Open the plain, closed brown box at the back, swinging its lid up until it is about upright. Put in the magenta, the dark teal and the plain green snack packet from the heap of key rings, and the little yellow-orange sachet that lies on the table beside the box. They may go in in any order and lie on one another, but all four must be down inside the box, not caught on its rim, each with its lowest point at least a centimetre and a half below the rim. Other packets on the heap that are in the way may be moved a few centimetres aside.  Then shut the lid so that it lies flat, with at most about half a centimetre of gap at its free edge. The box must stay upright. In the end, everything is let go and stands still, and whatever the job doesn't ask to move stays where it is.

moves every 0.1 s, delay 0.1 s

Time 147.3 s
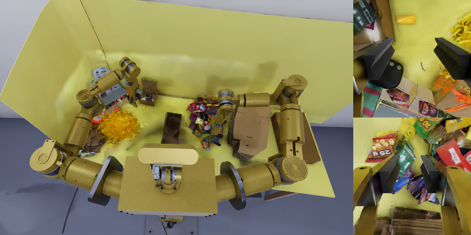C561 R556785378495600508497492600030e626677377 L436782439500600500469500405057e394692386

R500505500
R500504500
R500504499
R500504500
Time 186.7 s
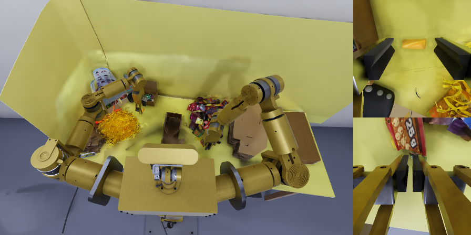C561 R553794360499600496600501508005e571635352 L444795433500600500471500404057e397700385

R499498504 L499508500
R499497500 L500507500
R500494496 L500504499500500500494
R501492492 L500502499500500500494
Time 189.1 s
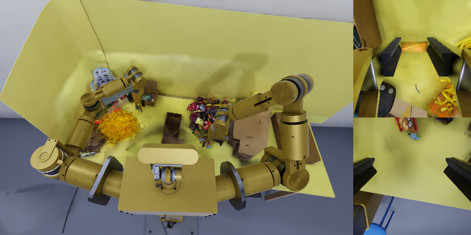C561 R556770354499600495600502508090e586618341 L444791433499600500470500405036e396698385

L500492500
Re496499497 L500492501
Re496499497 L500493501
L501493500
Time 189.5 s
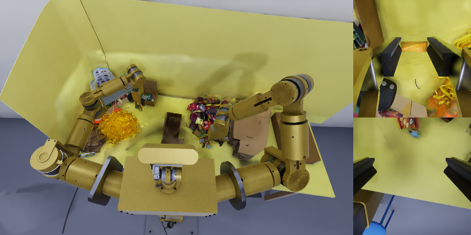C561 R555770353498600494600502508090e586618341 L444788433499600500470500405036e396696386

L500494500
L500495501
L500495500
L500495500
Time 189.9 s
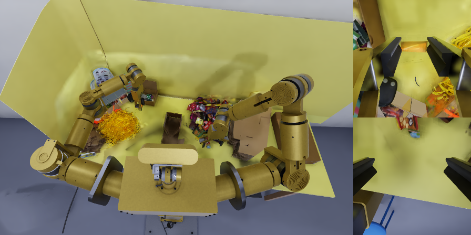C561 R555770354498600495600502508090e586618341 L444786433499600500470500405036e396695386

L500496501
L500497500
L500497500
L500497500
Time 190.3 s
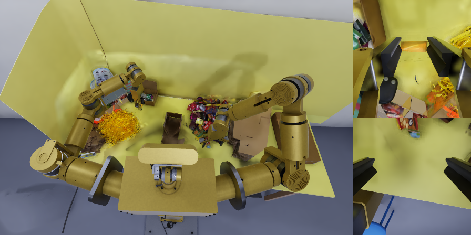C561 R555770354498600495600502508090e586618341 L444785433499600500470500405036e396694386

L500497500
L500497500
L500497500
L500497500
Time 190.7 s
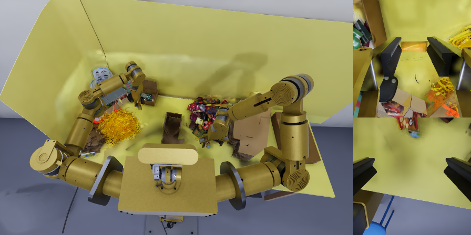C561 R555770354498600495600502508090e586618341 L444784433499600500470500405036e396694386

L501497501
L501497501
L500497500
L500497500
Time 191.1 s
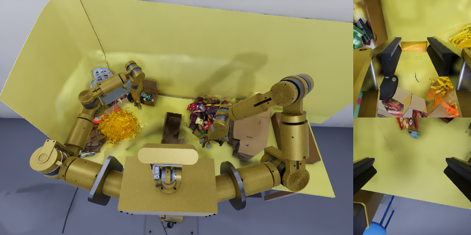C561 R555770354498600495600502508090e586618341 L443783433499600500471500404036e396693386

L500497500
hold
hold
hold
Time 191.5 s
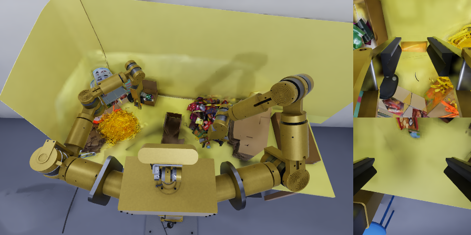C561 R555770354498600495600502508090e586618341 L443782433499600500470500404036e396692386

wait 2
L503500505502499499500
L506500510503499499500
L507500511503499499500
L506499512504498499500
L507499511504499499500
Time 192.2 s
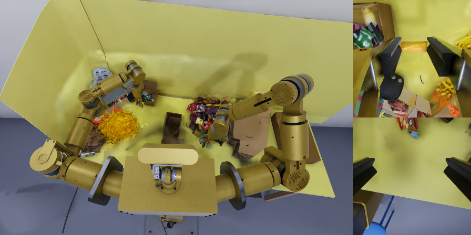C561 R555770354498600495600502508090e586618341 L446781436502600504472504404036e397692386

L507500511504499499500
L507500511504499499500
L507500511503499499500
L507500511503499499500
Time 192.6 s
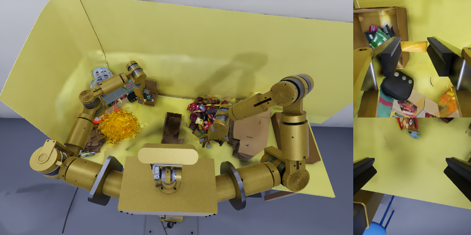C561 R555770354498600495600502508090e586618341 L449781442503599510474511404036e397692386

L507500511504499499500
L507500511504499499500
L506500511503499499500
L507500511503499499500
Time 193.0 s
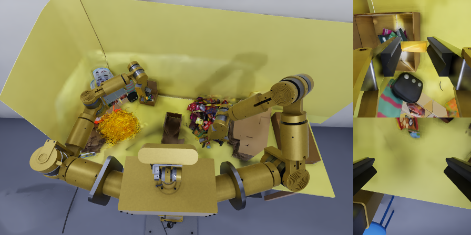C561 R555770354498600495600502508090e586618341 L453780447505599516476517404036e399693385

L507500511504499499500
L507500510504499499500
L507500510504499499500
L506501511504499499500
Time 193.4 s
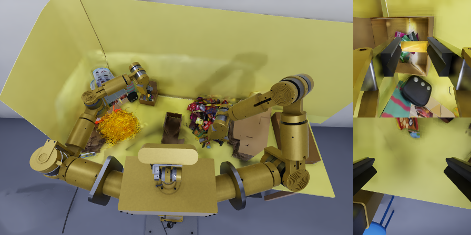C561 R555770354498600495600502508090e586618341 L456780452507597522479523405036e400693385

L507501511503499499500
L507503510504499499500
L507504510505499499500
L504509508
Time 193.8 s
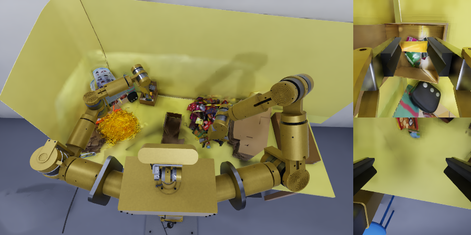C561 R555770354498600495600502508090e586618341 L460781456508596528480529406036e402694385

L503511506
L502512504
L503514502
L502515501
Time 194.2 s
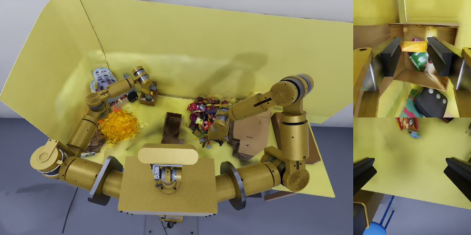C561 R555770354498600495600502508090e586618341 L460785460508595530481531407036e404697384

L502514500
L502514500
L501513500
L501508500
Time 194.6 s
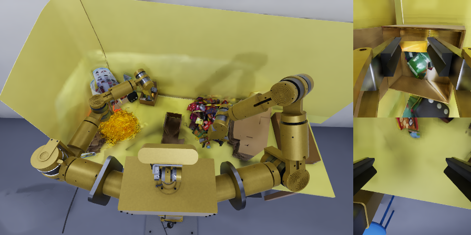C561 R555770354498600495600502508090e586618341 L461790460508595530481531407036e406699383

L500504499
hold
L500500500500500500514
L500500500500500500507
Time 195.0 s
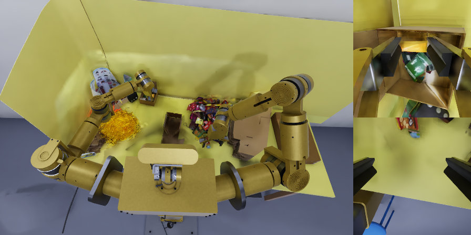C561 R555770354498600495600502508090e586618341 L462792460508595530481531407038e407700383

hold
hold
hold
hold
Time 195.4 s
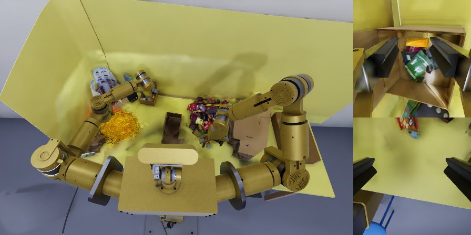C561 R555770354498600495600502508090e586618341 L462792460508595530481531407044e407700383

L500495500
L499490499
L499487500
L498487500
L499486500
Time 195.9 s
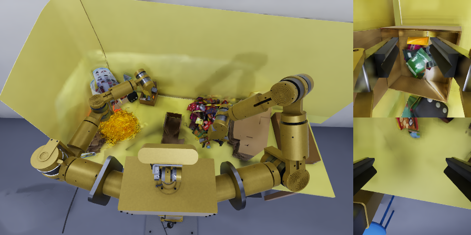C561 R555770354498600495600502508090e586618341 L461789459508595530480531407044e406698383

L499486500
L499487501
L499487501
L499492500
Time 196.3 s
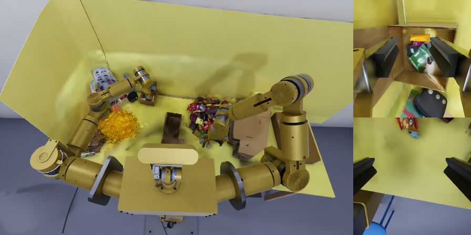C561 R555770354498600495600502508090e586618341 L461783459508595530480531407044e405696384

L500497501
hold
hold
hold
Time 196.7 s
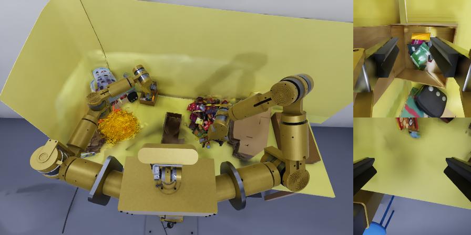C561 R555770354498600495600502508090e586618341 L460782459508595530481531407044e404695384

hold
L498494501e494498501
L494480504503500498500e480493504
L489462508506500496500e462489506
L482452510508501496500e456486505
L483453509508500496500e459487503
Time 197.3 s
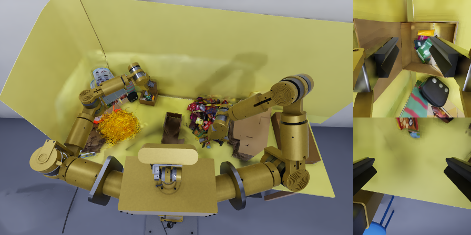C561 R555770354498600495600502508090e586618341 L458771460512593534481536409044e396692386

L487467506506500497500e472491501
L493485503503500498500e487496500
L497497501
hold
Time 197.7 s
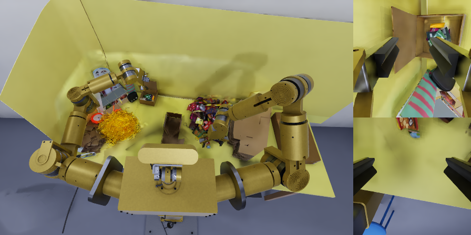C561 R555770354498600495600502508090e586618341 L454760462515590541482543411044e385689387

hold
hold
L501500506
L502500512
L502501512
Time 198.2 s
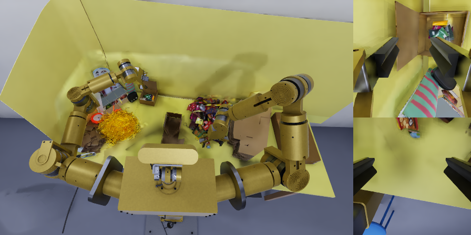C561 R555770354498600495600502508090e586618341 L453760465515590541483543411044e386688387

L504502511499500501500
L502506507
L502509503
L500510498
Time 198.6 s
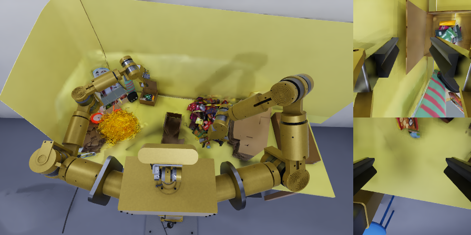C561 R555770354498600495600502508090e586618341 L455761469515590541483543411044e390688387

L499510496
L499507492
L497504488
L497503487
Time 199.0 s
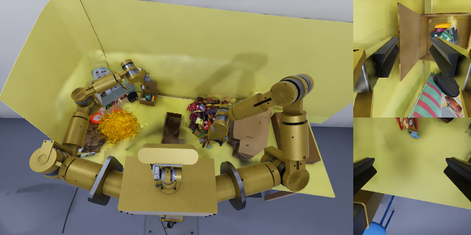C561 R555770354498600495600502508090e586618341 L455765466515590540482543411044e389690387

L497504487
L497505487499500500500
L496505488498500501500
L497505489
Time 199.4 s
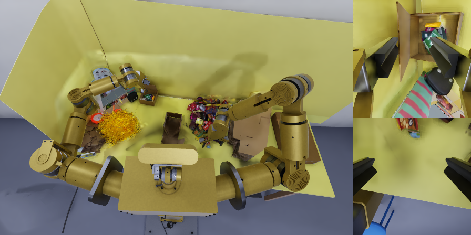C561 R555770354498600495600502508090e586618341 L454766460514591540482542411044e384692387

L498506488499500500500
L497507488
L497508489498500501500
L498509489
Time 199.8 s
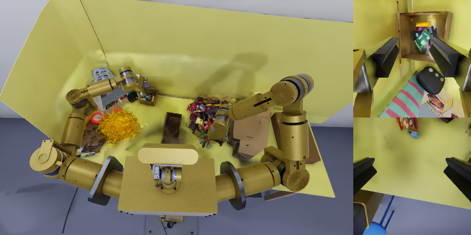C561 R555770354498600495600502508090e586618341 L452769456514591538482540410044e382693386

L499508490
L498510490499501500500
L497511491498500500500
L497511492
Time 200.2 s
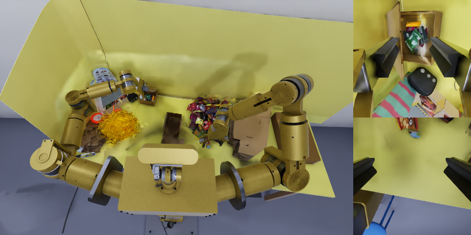C561 R555770354498600495600502508090e586618341 L452773451513592536481538409044e380695386

L499511492498500501500
L498512492
L499512494
L499513494499500500500
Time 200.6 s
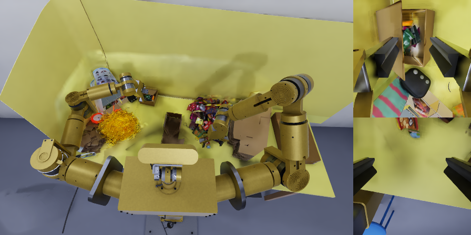C561 R555770354498600495600502508090e586618341 L451777448513593534482536409044e379697386

L499513494498500501500
L499513495
L499514496499500500500
L499512497
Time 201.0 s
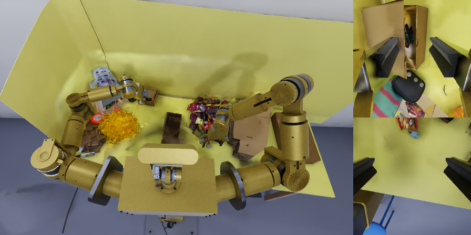C561 R555770354498600495600502508090e586618341 L450782446512594533481535408044e379700386

L499511498499500500500
L500509499
L499507499
L499507499
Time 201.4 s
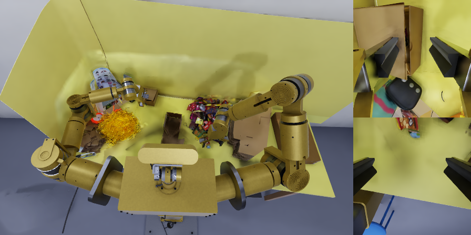C561 R555770354498600495600502508090e586618341 L451786445512594532481534408044e379702385

L500507499
L500504499
hold
L500495499
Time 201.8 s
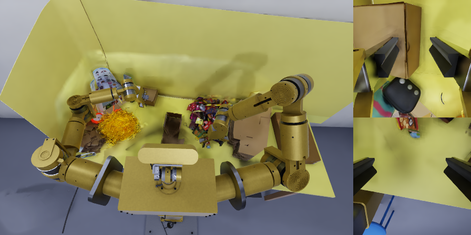C561 R555770354498600495600502508090e586618341 L450788445512594532481534408044e378703385

L500490499
L500487499
L500487498
L500487498500500500514
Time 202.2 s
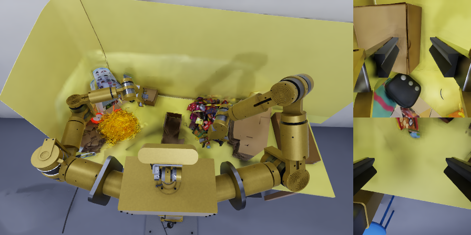C561 R555770354498600495600502508090e586618341 L450785445511594532481534408044e378701385

L500487498500500500514
L500486498500500500521
L500487498500500500514
L500487498500500500520
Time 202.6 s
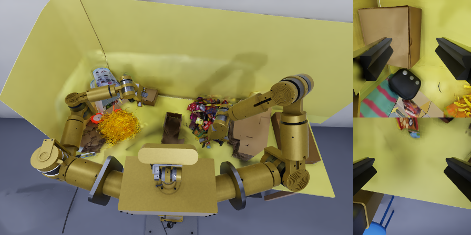C561 R555770354498600495600502508090e586618341 L449780443511594532481533408063e378698386

L500487498500500500514
L500487498500500500519
L500487498500500500513
L501492499500500500509
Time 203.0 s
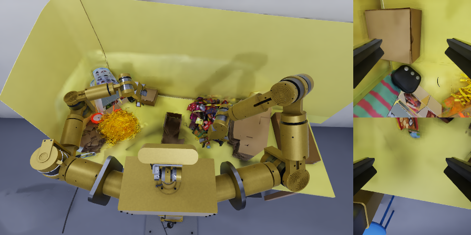C561 R555770354498600495600502508090e586618341 L449774442511594531481533408085e378696386

L501497500
hold
hold
hold
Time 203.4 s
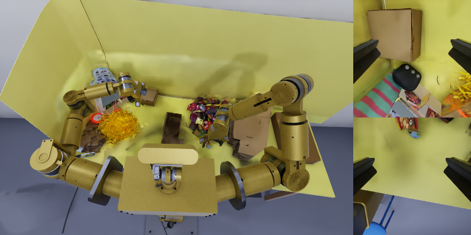C561 R555770354498600495600502508090e586618341 L449773442511594531481533407089e378695386

hold
hold
hold
hold
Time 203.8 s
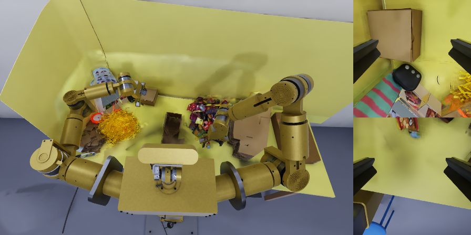C561 R555770354498600495600502508090e586618341 L449773442511594531481533408089e378695386

hold
hold
hold
hold
